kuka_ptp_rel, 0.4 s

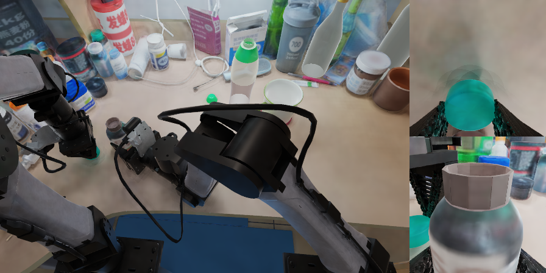R joints 61 142 60 80 0 1, 268 268 45, 48 88 -3, 88 -48 0, 56. L joints 26 92 54 -51 0 -93, 233 346 38, 1 0 -100, 87 48 1, 38. Camera -45 7 557, 54 8 -84, 9 -100 -4

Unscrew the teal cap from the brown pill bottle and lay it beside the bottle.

R: PTP_REL {A1 -0.17, A2 -0.21, A3 -0.12, A4 0.09, A5 -0.22, A6 -0.04}
R: GRIP(14.9)
L: PTP_REL {A1 0.11, A2 0.83, A3 -1.03, A4 1.77, A5 -0.02, A6 0.10}
L: GRIP(0.0)
